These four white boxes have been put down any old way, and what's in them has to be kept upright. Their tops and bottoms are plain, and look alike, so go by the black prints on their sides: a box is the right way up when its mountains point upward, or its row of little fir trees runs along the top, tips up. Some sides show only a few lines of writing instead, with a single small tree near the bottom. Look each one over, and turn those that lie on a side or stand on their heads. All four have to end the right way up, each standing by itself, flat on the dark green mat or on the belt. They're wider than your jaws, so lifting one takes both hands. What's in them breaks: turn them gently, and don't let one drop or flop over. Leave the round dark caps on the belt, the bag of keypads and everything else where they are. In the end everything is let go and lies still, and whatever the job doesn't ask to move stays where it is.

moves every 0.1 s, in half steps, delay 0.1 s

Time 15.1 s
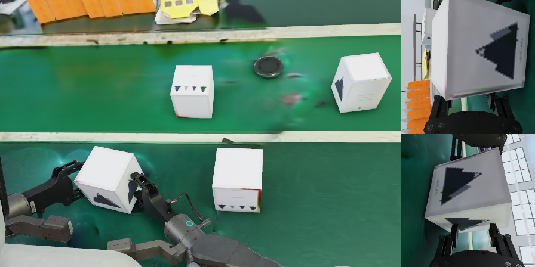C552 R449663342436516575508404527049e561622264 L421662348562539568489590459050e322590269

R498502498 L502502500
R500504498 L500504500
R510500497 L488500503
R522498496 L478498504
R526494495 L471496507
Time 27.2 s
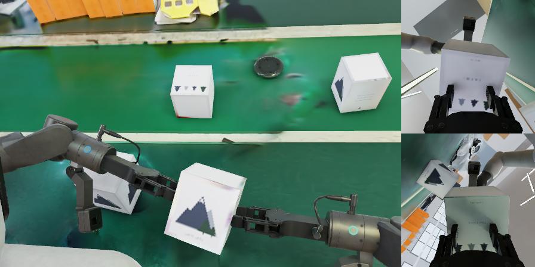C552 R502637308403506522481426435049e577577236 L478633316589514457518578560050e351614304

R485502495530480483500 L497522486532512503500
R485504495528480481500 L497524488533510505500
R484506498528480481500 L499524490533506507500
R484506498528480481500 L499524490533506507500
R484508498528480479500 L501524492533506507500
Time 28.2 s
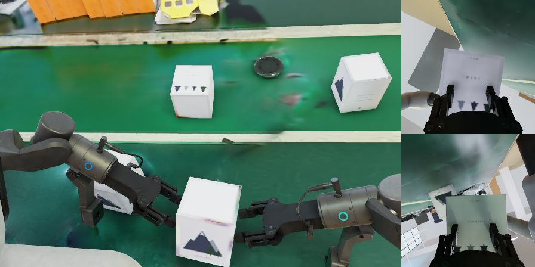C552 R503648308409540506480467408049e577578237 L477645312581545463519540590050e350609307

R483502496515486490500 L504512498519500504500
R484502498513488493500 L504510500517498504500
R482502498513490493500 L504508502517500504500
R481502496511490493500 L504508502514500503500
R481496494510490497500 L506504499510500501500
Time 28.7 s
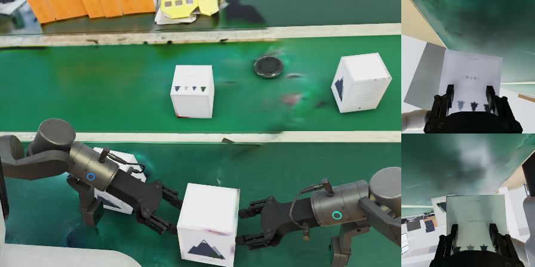C552 R504651309414551505483480404049e577578237 L477649312578555470517527595050e349608307

R481496496508492497500 L506504499510500501500
R483498496508492497500 L508504501510498503500
R483498494508492497500 L508502501510498501500
R483498494508492497500 L508500501510500501500
R481496494506492497500 L508500501508500501500
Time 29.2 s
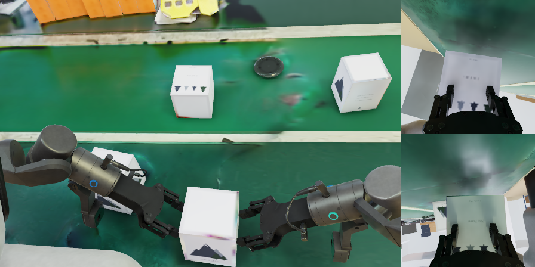C552 R505654310418557506484487402049e577578237 L477652312576559475516521597050e350608307

R481496494506492499500 L508500501508500499500
R481496494506492499500 L508498501510500499500
R481498494506492499500 L508498501510500499500
R481496494504494500500 L508496501506500499500
R481496494504494500500 L510498501506498499500
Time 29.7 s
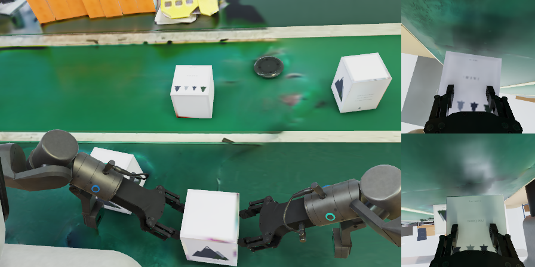C552 R505655310421561506486492401049e577578237 L477654312575563479515516598050e350608307

R481496494506492499500 L510498501508498499500
R479496492506492499500 L510498499508500499500
R479496492506492499500 L508500499508500501500
R479498492506492499500 L508500501508500501500
R479494492504494502500 L508494501506500497500
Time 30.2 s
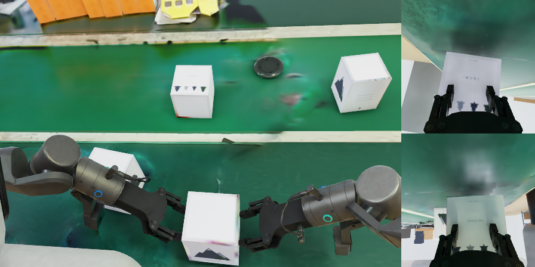C552 R505657310424565508487497401049e577577236 L477656312573566483513511599050e351608308

R479490492502494504500 L508490501
R479490492500494504500 L508490501
R479490492500494504500 L508490501
R479492492500494504500 L508490501
R479492490501494506500 L508490501
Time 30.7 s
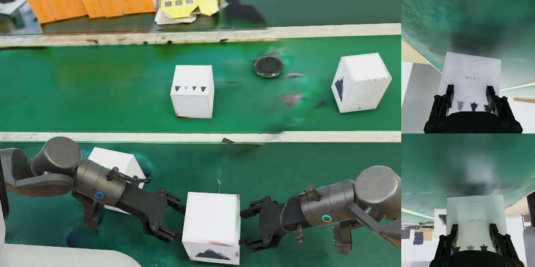C552 R506657311425565508488498401049e577577236 L478657312573566484513510599050e351608308

R477492490501494506500 L508490501
R477492490501494506500 L508490499
R479492490500496504500 L508490499
R479492490500496504500 L508490501
R479492490499494506500 L508490499
R479492490499494506500 L508490499
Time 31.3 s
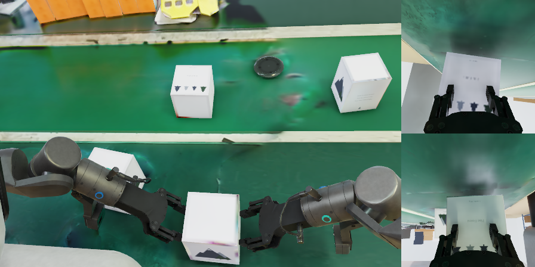C552 R506657311425566509487499401049e577577236 L478657312573566484513510599050e351608308

R479492490501494506500 L508490499
R479492492500494504500 L508490501
R479492492500494504500 L508490501
R479496490500494504500 L508492501
R477498490501494506500 L508494501
R477500492499496506500 L508496501
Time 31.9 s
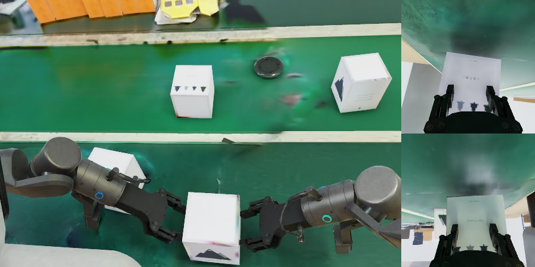C552 R506658311425566508488499401049e577577236 L478657312573566484513510599050e351608308

R477500490499496506500 L508496499
R477500490498494504500 L508494499
R479500490498494504500 L508494501
R479500492501494506500 L508494501
R479502490501494506500 L508494501
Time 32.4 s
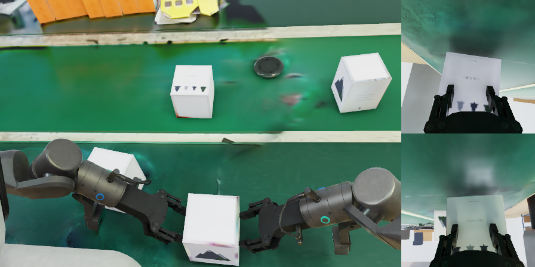C552 R506659311425566508488498401049e577578237 L477658312573566484513510599050e351609308

R479502490499496506500 L508496499
R479500492498496504500 L508494499
R477500492498494504500 L508494501500500498500
R477500492501494506500 L508496501
R479500492501496506500 L508496501
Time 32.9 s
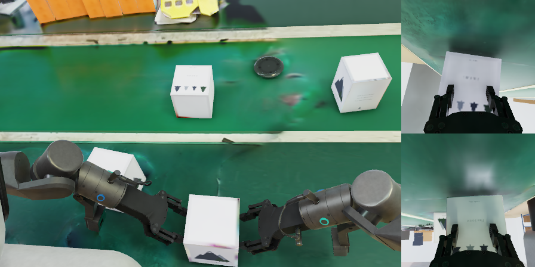C552 R505661311425566508488498401049e577579238 L477659312573566484513510599050e351609308

R479502490499496506500 L508496499
R479500492498494504500 L508496499
R479500492500494504500 L510496499
R479498492500494504500 L510496501
R479498492501496506500 L510496501
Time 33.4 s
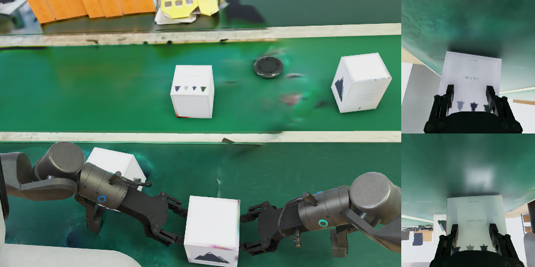C552 R505663311425566508488498401049e577579239 L477661312573567484513510599050e351609308

R477498492501496506500 L508496499
R477498490499494506500 L508496499
R479498492499494506500 L508496499e501492506
R500500500500500500500 L500500500500500500500
hold
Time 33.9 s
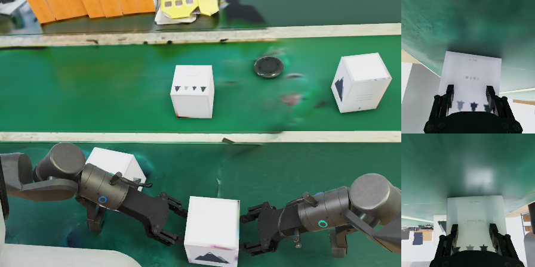C552 R505664311425565508488498401049e577580239 L477661313573567484512511599050e351609308

L500498500
R496500498
R496500498
R496502498 L500500500
R496504498 L500502500
R498506498 L498504500
R500506498 L498504500
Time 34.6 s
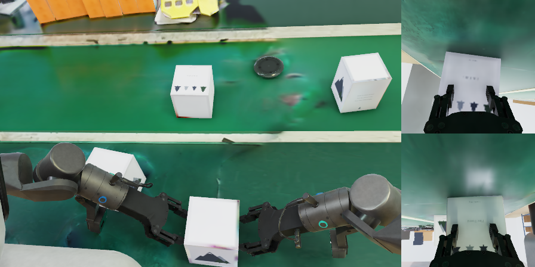C552 R506664311425565508488498401049e577579239 L477662313573567484513510599050e351608308

R512504497 L486502501
R522500496 L476500504
R528498495 L472496503
R528498497 L476494502
R518498500 L486496501
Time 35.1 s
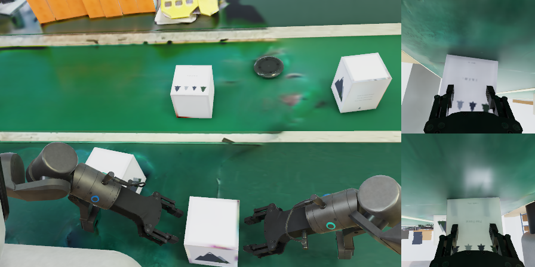C552 R509664310424565507488498401049e577579238 L473662313573566484512511599050e348607306

R510500501 L494498503
R506500501
R506500501
R504500502
R504500502
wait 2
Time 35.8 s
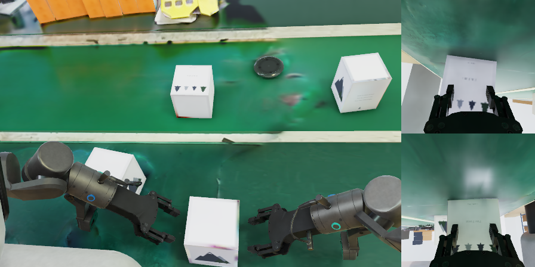C552 R510664310424565507488498401049e577578237 L472661314573567484512511599050e347606306

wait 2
R513482509501512506500 L501472510488494497500
R524464518501526512500 L502444520477488494500
R542446534500542520500 L497412549465478493500
R549432543499552528500 L494394561453472493500
R552432555495556535500 L490396577451468495500
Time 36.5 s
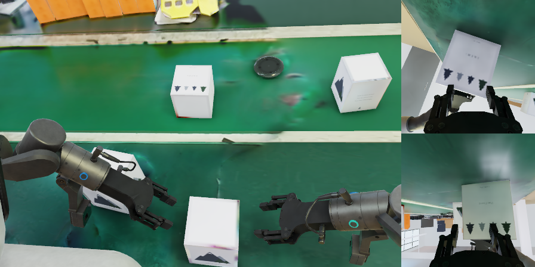C552 R514656314421557521471496404049e576574232 L472651316576561478506528596050e346605306

R546436562494554541500 L484408580449466497500
R540446574492550545500 L476426587448466499500
R536452581491546547500 L471438589446466499500
R523462592487540552500 L466460598446464501500e499468512
R516470599485538556500 L462478602446462503500e499458514
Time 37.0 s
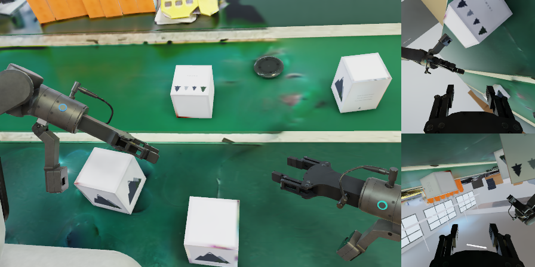C552 R526637335424526560435467431049e575573231 L467627337586545475480574564050e346601307

R503484610484532558500 L453508611446458507500
R495494615480526558500 L451522615446458507500
R484508620477522555500 L451544617450456507500
R478516623477520553500 L457556617454452505500
R466528620477514549500e480594580 L465570612458450504500
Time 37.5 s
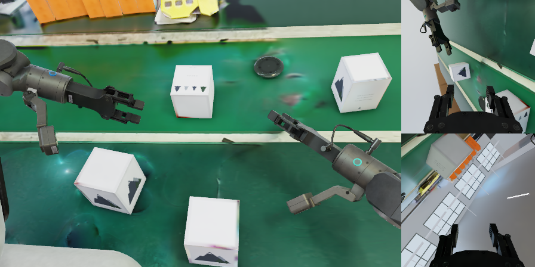C552 R527634361435503576445429456049e577585245 L457628362592538487464592517050e347595310

R461538616474512545500e469598575 L469576610462450504500
R461546610470512543500 L480582606466448501500
R454554605468510539500 L488588606470446499500
R448562600465510536500 L504590600476444496500
R443570594463510532500 L514590599481442494500
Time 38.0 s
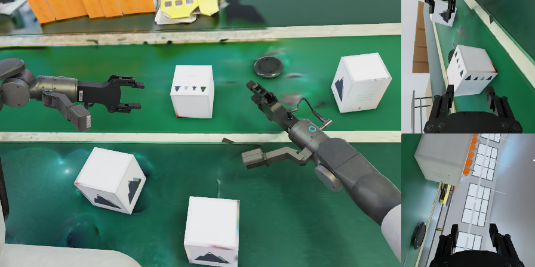C552 R517646393446500584479403487049e568607267 L451647394590538523471590466050e353599313

R443568576464508526500 L526576584487448491500
R448564563468508521500 L533566573491452491500
R462548544475506513500e455534535 L531546551495464492500
R471536529481504508500e466526523 L529534533497474494500
R487518515490504505500 L516516517500486496500
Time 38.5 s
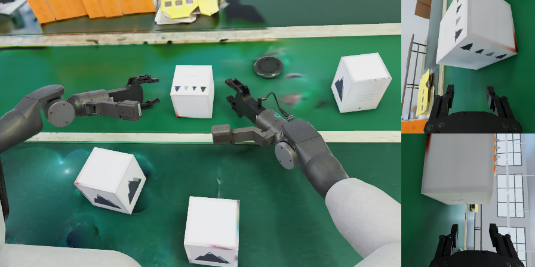C552 R505660409450514586498401515049e556617281 L456662414575535556494588452050e363609315

R492510503 L508508501
R498504500 L500504500
R498504498 L500504500
R496502498 L502504498
R496502498 L502504498
